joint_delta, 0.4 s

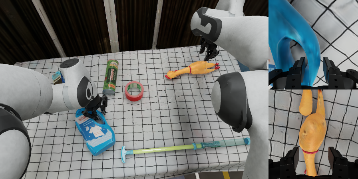R joints 3 38 -18 -85 13 121 17, 697 -387 159, 0 0 -100, -99 -17 0, 45. L joints 15 18 -21 -135 -7 142 -85, 454 160 55, -20 -17 -96, 63 -77 0, 28. Camera 120 20 851, 50 -4 -87, -8 -100 0

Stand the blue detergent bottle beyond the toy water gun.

R500500500500500500500499 L495516504497504521498499
